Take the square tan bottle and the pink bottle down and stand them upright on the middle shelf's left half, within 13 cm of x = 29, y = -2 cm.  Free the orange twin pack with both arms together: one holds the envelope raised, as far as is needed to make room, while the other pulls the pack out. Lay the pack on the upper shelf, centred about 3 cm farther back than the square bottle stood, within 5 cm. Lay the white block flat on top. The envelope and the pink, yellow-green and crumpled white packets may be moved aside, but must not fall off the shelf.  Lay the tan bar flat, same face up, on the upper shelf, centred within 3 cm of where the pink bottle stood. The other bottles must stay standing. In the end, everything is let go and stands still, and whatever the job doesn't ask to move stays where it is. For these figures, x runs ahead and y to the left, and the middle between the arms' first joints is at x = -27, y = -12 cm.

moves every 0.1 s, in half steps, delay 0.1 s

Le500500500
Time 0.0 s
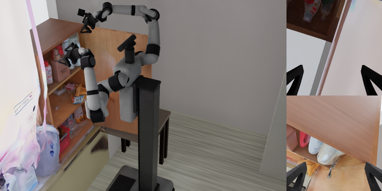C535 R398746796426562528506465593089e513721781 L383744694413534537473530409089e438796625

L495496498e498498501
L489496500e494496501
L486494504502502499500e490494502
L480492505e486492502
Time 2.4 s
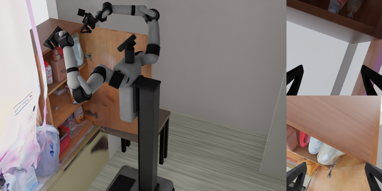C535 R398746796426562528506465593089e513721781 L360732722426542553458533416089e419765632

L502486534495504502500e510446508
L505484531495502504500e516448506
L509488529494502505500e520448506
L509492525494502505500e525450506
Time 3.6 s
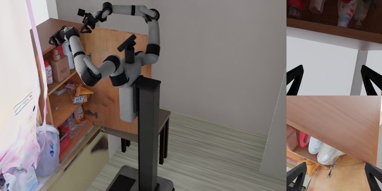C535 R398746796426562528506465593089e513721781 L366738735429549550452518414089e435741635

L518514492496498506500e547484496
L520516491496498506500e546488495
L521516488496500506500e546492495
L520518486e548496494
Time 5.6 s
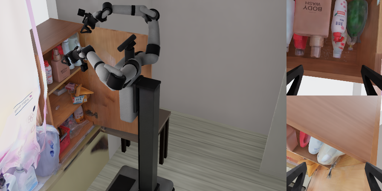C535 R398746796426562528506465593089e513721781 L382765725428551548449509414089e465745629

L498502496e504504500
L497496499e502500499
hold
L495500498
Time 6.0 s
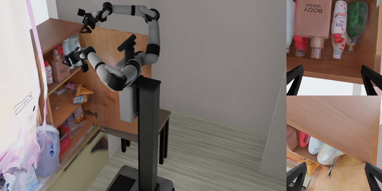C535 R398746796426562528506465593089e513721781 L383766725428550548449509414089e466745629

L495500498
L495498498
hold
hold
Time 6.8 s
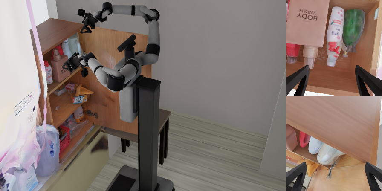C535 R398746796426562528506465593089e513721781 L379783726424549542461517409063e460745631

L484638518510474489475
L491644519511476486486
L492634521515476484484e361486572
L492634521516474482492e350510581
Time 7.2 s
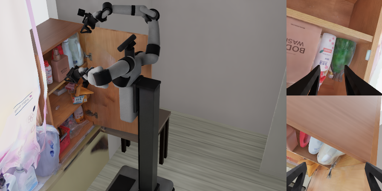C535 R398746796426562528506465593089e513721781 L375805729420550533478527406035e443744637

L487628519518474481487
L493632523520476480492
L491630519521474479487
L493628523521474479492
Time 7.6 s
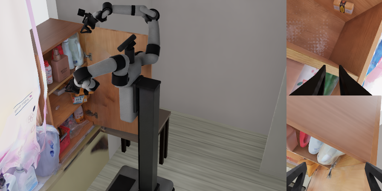C535 R398746796426562528506465593089e513721781 L371832732420555524504544410016e415755653

L486622522521474479490
L476620520520474480495
L455606518517476484494
L443600519515478484500
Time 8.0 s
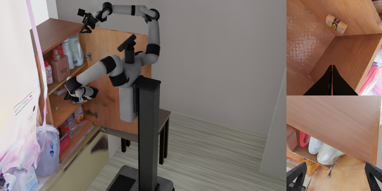C535 R398746796426562528506465593089e513721781 L365850736422560519522555419000e403774660

L423586519514480487500
L415582521512482488500
L406576521512484488500
L403574524512484488500
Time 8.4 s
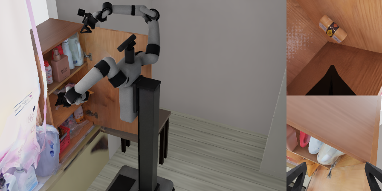C535 R398746796426562528506465593089e513721781 L343866739423563513539562431000e400793665

L406570525512486488500
L411566527510488489500
L424548526507494490500
L433530526504498494500
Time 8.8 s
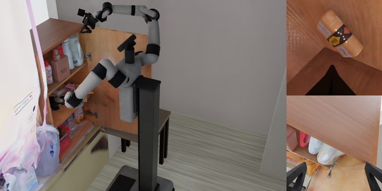C535 R398746796426562528506465593089e513721781 L325876741425565509547563439000e399803672

L437518526
L435514527
L465510520
L496506515
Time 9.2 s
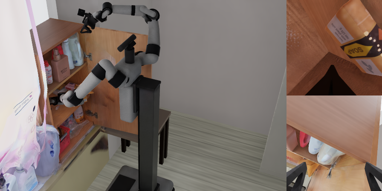C535 R398746796426562528506465593089e513721781 L311879744426566509550563441000e398806681

L508504514
L508504512
L508504512
L507504510
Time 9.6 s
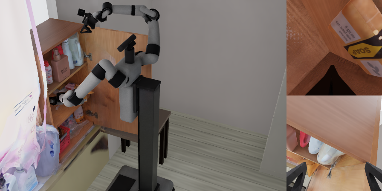C535 R398746796426562528506465593089e513721781 L310879744426566509550564441000e398807683

L506504508
L504502505
hold
hold
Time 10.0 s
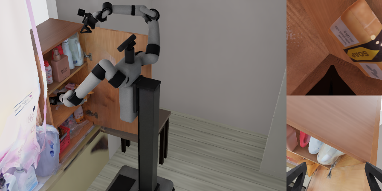C535 R398746796426562528506465593089e513721781 L311879745426567509549563440000e398807683

hold
hold
L488510499
L477522497
L471528493
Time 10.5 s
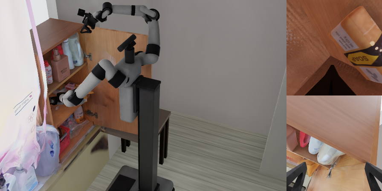C535 R398746796426562528506465593089e513721781 L310881746426567511549563440000e398807684

L470526492
L485526500
L495528502
L519520503
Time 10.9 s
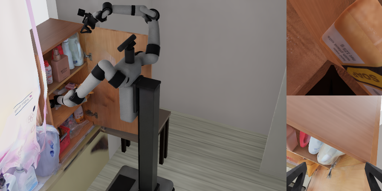C535 R398746796426562528506465593089e513721781 L306886745426567510549563440000e399810689

L537510499
L550510499
L548514485
L547516479497496497500
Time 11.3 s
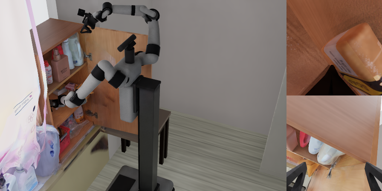C535 R398746796426562528506465593089e513721781 L312886750425565513546565440000e400811687

L551516481496496495500
L553518482498496495500
L554518484498496495500
L553518482496496495500
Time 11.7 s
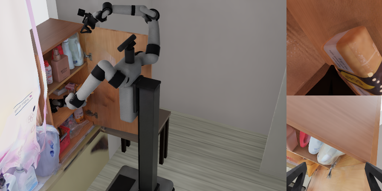C535 R398746796426562528506465593089e513721781 L321885750425565513546566440000e400811682

L555520482496496495500
L556522483498496495500
L556522483497496493500
L540498482497498493500
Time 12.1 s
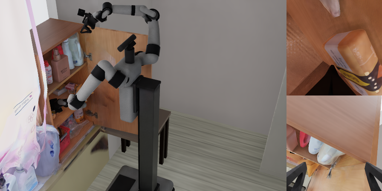C535 R398746796426562528506465593089e513721781 L331884750424564513546566441000e401811678

L522474481497498493500
L502472455513496494500
L491478436529496496500
L485496408537496494500
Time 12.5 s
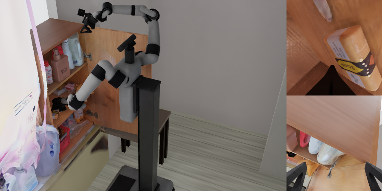C535 R398746796426562528506465593089e513721781 L336880749428567519548568445000e402809672

L499524395541500488500
L502526422523498492500
L498514457
L500500496
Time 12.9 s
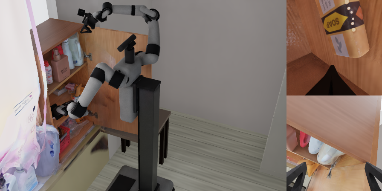C535 R398746796426562528506465593089e513721781 L335883734431565533552576460000e407808655

L496494502
L495496498
L494496496
L496496495
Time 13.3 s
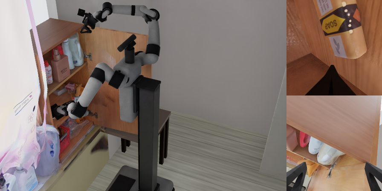C535 R398746796426562528506465593089e513721781 L335883734431565533552576461000e407809655

L496496495
L497498499
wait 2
L486514504502504499500
L474528510504508498500
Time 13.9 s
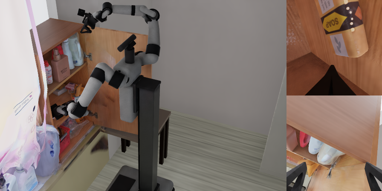C535 R398746796426562528506465593089e513721781 L335883734431565533552576461000e407809656

L468538517504510498500
L471540519504510498500
L505528531505516498500
L528510533504520498500
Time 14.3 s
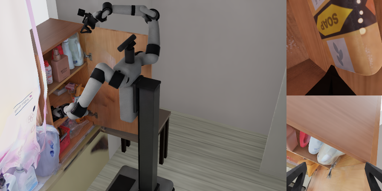C535 R398746796426562528506465593089e513721781 L329889736434565537550576458000e406812659

L537500534503524501500
L543504531502524499500
L541504523500524500500
L542500525500526500500
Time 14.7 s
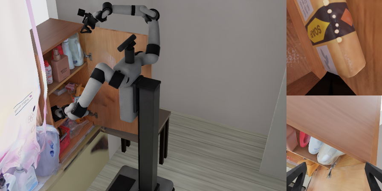C535 R398746796426562528506465593089e513721781 L335890742440565547544576452000e406812660

L546500525502526499500
L547500522502524499500
L547500522500522500500
L548500520500520500500
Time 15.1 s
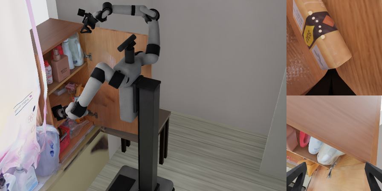C535 R398746796426562528506465593089e513721781 L343890747448565556536576446000e406810658

L550498519502518499500
L552500518502516499500
L533500509502510499500
L515500504
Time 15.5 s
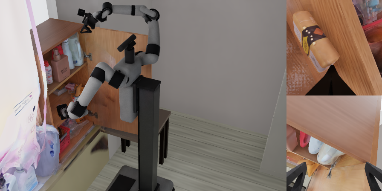C535 R398746796426562528506465593089e513721781 L352890751454565561530576442000e406809657

hold
hold
hold
hold
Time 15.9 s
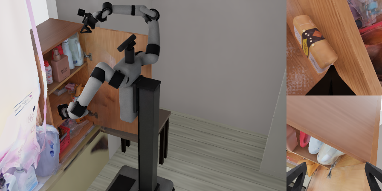C535 R398746796426562528506465593089e513721781 L352890751454564561530576443000e406809657

hold
hold
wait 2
L506478489
L510454478
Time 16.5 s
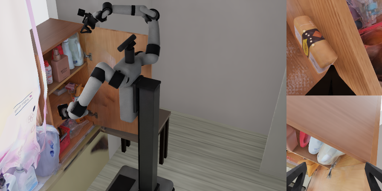C535 R398746796426562528506465593089e513721781 L353889751455564562530576443000e407807656

L531430462488504517514
L549420449479506531510
L567416445474508540520
L561412442473506543511
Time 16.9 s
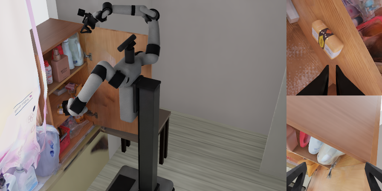C535 R398746796426562528506465593089e513721781 L363876745450562560516575435012e408796648

L549398454474508545518
L537386466476510544512
L520372480478510543516
L511366491480510542510
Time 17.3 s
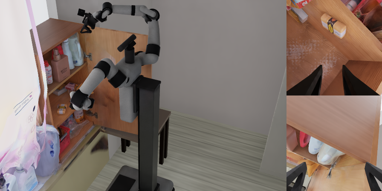C535 R398746796426562528506465593089e513721781 L375857737437556554490562423033e413779642

L501356502480510542515
L496356506481512540510
L496354511481514540515
L499356507479512540510e571412488
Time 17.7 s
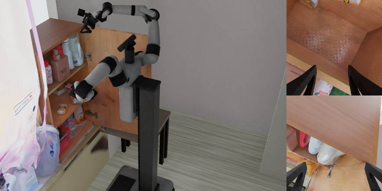C535 R398746796426562528506465593089e513721781 L377829737428545553467545417050e422762638

L503356507478512539515e580420488
L499350512481514540510
L498350514482514539515
L497360512482512537510
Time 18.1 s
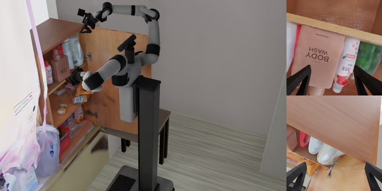C535 R398746796426562528506465593089e513721781 L378799740423533555448518417070e437748635

L486384522488508532508
L476402535493508527500
L463438545496504520500
L454456549498502514500e454466549
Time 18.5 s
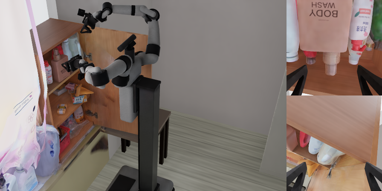C535 R398746796426562528506465593089e513721781 L375780744421522557442503419077e443743635

L472478535501502506500e473474538
L495484518
L508492512
L505496506
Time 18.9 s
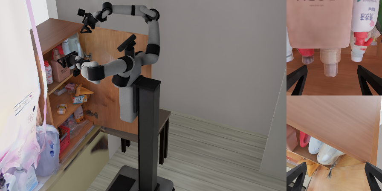C535 R398746796426562528506465593089e513721781 L369777748420520556442500418077e438740641

L505498506
L505498506
L502498505
hold
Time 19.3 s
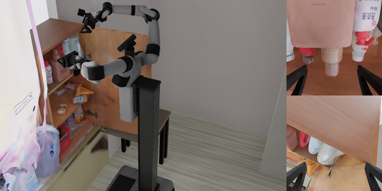C535 R398746796426562528506465593089e513721781 L369777749420520557442500419077e438740641

hold
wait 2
L483502512
L469508523501500502500
L456508529
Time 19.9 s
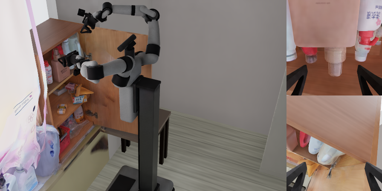C535 R398746796426562528506465593089e513721781 L368776752421518558441500420077e435739643

L457518526501498502500
L465510525
L472512521e474494529
L473506519e481494526
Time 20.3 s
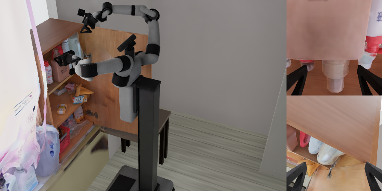C535 R398746796426562528506465593089e513721781 L361778757420517558441500419077e427740648

L474506516
L485504511499502498460
L493502503499500498460
L497504499499500498464
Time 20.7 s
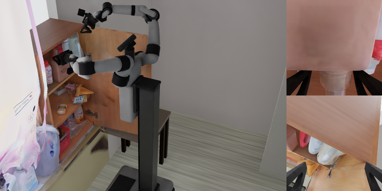C535 R398746796426562528506465593089e513721781 L357778759420517558441500419055e425739652

L498504501500500500484
L497504499500500500484
L499506498499500498484
L500506500
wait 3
L502490499
L503478497
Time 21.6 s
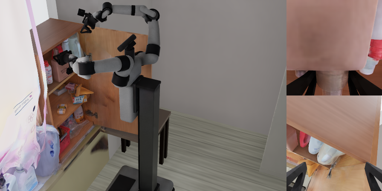C535 R398746796426562528506465593089e513721781 L357778759420517557442500419045e425739651

L504466494
L506460495
L533462472498496501490
L558466448497492499490
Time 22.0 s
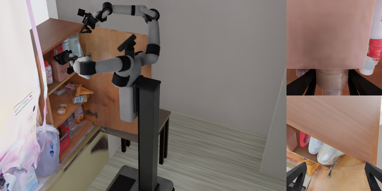C535 R398746796426562528506465593089e513721781 L360778757421523557441500419045e429738648

L569470434497490499490
L559474427499488498490
L537502431500486500490
L516518438502486504490e558508474
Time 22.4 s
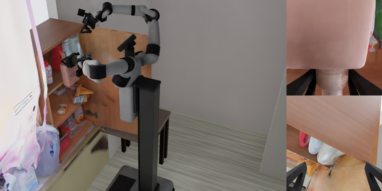C535 R398746796426562528506465593089e513721781 L373781746421530553444500417045e441738641

L490552445502486504490e523506492
L479564453502486504490
L471568460502488505490
L475588459501488502490
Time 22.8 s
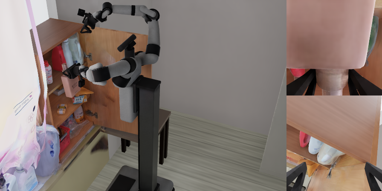C535 R398746796426562528506465593089e513721781 L373800734417534544453501412045e442741639

L476594462502486504490
L476588467503488507490
L482588475505490511490e411556521
L483592477507490515490e406578521
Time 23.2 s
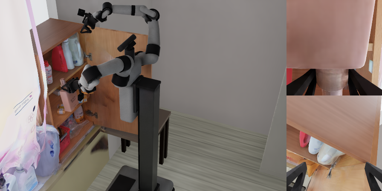C535 R398746796426562528506465593089e513721781 L369821726413533537461498408045e428748644

L482594480508488514490
L480594480508488514490
L467562504509492516490
L450538520510496513490e457572522
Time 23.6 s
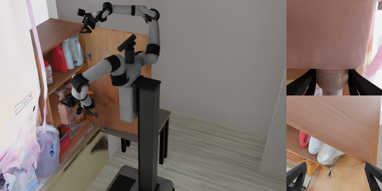C535 R398746796426562528506465593089e513721781 L366841719408526529469497405045e413762649

L428498539511498515490e472548517
L415482541510498513490
L414486537505498511490
L411482540505500511490
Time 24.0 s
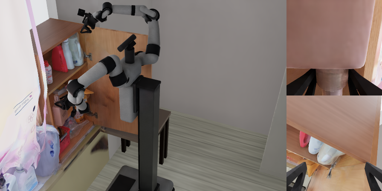C535 R398746796426562528506465593089e513721781 L353846725406520528471499404045e406772654

L413480541505500511490
L417478544506500508490
L419480543505500506490
L420480543505500506490
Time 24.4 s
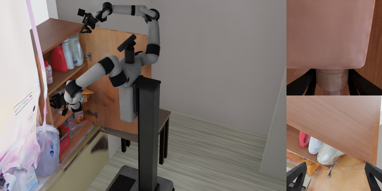C535 R398746796426562528506465593089e513721781 L338847731406518528472499404045e402777660

L420478541503500507490
L420476541503500507490
L418474542506500508490
L419474543506500508490
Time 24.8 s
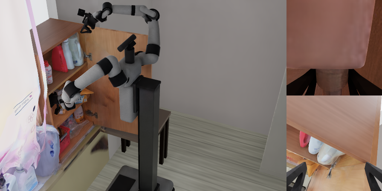C535 R398746796426562528506465593089e513721781 L324849737405517528472499404045e399783666

L420478543505500506490
L422478542504500505490
L447494528
L472510515503500501490
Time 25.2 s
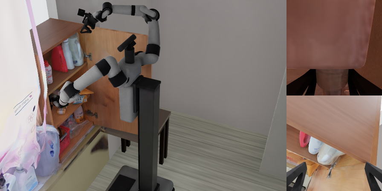C535 R398746796426562528506465593089e513721781 L310849744405515528472500404045e397788674

L490508507
L498502505
hold
hold
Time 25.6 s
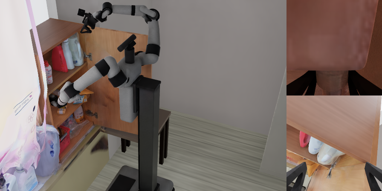C535 R398746796426562528506465593089e513721781 L307849745405514528472500404045e397791676

L501500502500500500522
L501500502500500500523
L500500500500500500519
L497496499
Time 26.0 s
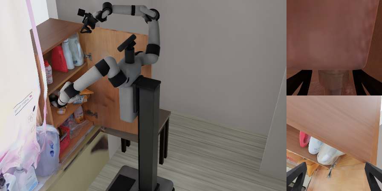C535 R398746796426562528506465593089e513721781 L308850746405514528471501404064e397791677

L497496497
L497496499
L497496499
L525492491
L551490481
L573490476
